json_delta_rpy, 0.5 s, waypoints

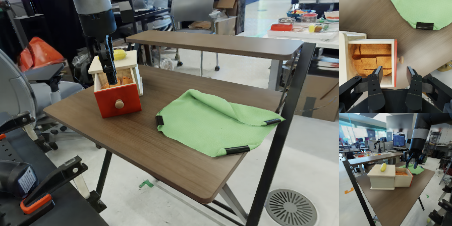R 566 67 130, 5 8 -100, -51 -85 -10, 46. Camera 303 -462 340, 55 66 -52, 72 -68 -11

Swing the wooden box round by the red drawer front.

{"arm": {"position": {"x": 3.4, "y": 4.7, "z": -37.0}, "rotation": {"roll": 0.0, "pitch": -0.2, "yaw": 0.6}, "grip": 0.36}}
